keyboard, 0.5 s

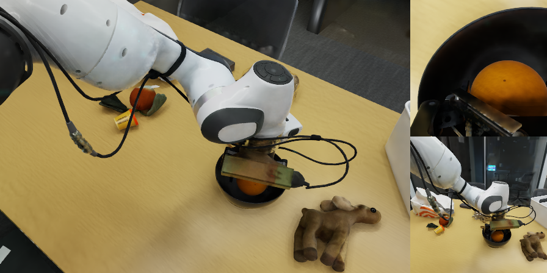R 118 712 473, -1 100 0, -97 -1 26, 88. Camera 735, 1 75 66, 100 -1 0

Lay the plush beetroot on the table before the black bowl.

> a3 r43 w2
